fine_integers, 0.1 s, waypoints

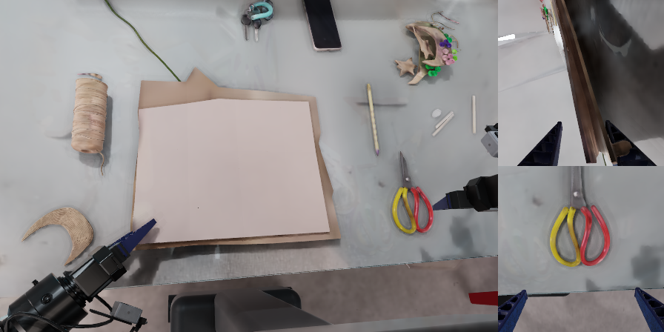R 214 -333 143, 0 0 -100, 0 -100 0, 103. L 200 252 52, 62 -75 -24, 1 31 -95, 44. Camera 154 199 700, 23 -20 -95, -4 -98 20
21417,-33350,14290,31383,37,-1,10253,20000,25216,5182,-5089,20587,-15042,4405

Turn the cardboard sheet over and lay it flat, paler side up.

21399,-33345,14268,31425,34,-86,10340,20038,25191,5179,-5043,20591,-15063,4432
